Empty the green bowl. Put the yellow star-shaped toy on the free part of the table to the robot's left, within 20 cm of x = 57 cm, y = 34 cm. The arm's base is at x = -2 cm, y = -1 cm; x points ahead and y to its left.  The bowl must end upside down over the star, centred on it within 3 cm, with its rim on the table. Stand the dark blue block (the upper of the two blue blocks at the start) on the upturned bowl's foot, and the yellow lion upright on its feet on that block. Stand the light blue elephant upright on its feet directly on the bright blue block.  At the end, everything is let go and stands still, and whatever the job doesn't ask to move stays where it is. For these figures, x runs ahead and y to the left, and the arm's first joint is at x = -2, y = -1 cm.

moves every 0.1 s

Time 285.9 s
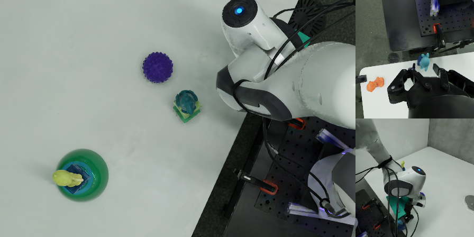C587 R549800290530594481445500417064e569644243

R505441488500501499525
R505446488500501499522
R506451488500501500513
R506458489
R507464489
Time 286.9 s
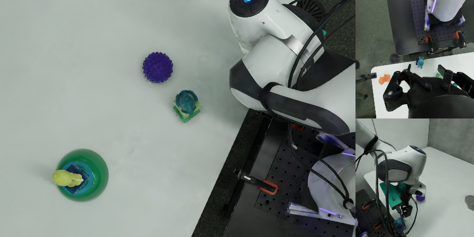C587 R550779288529594480444500417088e590638234

R503497495
R500498497
hold
hold
hold
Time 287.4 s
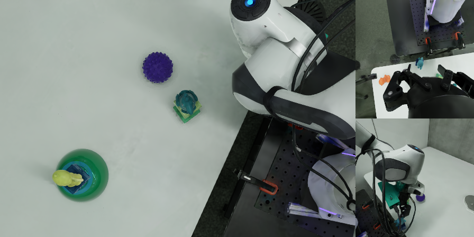C587 R550778287529594480444500417088e592638233

hold
hold
hold
hold
hold
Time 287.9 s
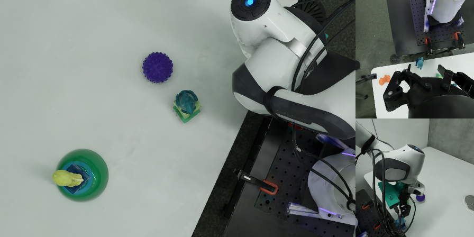C587 R550778287529594480444500417088e592638233

hold
hold
hold
hold
hold
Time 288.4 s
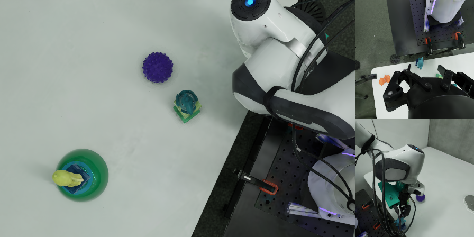C587 R550778287529594480444500417088e592638233

done
